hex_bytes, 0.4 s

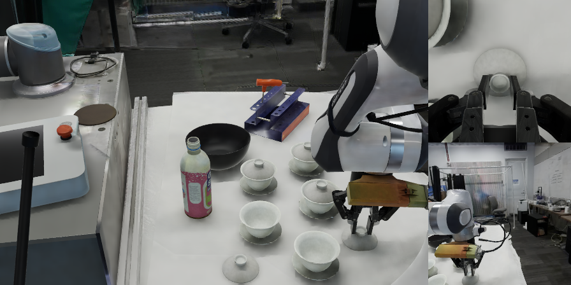R 282 695 716, 0 100 0, 100 0 -9, 25. Camera 732, -2 55 83, 100 4 0

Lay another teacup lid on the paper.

8447CA6B57F87FC7EF099
